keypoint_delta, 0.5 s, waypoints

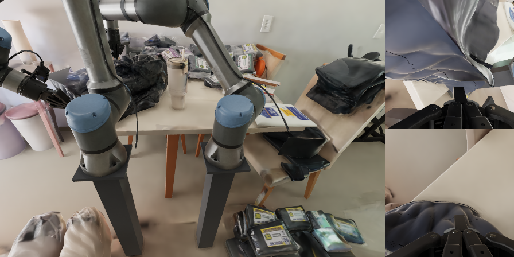R -434 321 1076, -6 100 3, 55 1 83, 0. L -463 391 640, 77 61 20, 64 -70 -33, 0. Camera 497, 3 59 80, 100 -6 0

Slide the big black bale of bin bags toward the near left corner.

R510498508501501497505501504 L505499505504495502498501505
